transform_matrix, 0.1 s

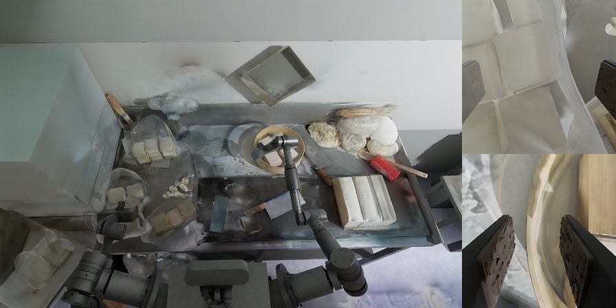R 700 -220 89, 33 18 -93, 47 -88 -1, 31. L 365 454 148, 54 2 -84, 2 -100 -1, 78. Camera -99 -24 1400, 52 -2 -85, -2 -100 1
right matrix: 0.818 0.474 0.326 0.700 0.438 -0.880 0.182 -0.220 0.373 -0.006 -0.928 0.089; gripper: 0.031
left matrix: 0.838 0.025 0.544 0.365 0.014 -1.000 0.023 0.454 0.545 -0.012 -0.838 0.148; gripper: 0.078

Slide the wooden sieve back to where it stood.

right matrix: 0.816 0.478 0.324 0.700 0.442 -0.878 0.181 -0.220 0.371 -0.005 -0.928 0.085
left matrix: 0.838 0.024 0.545 0.365 0.014 -1.000 0.023 0.454 0.545 -0.011 -0.838 0.148
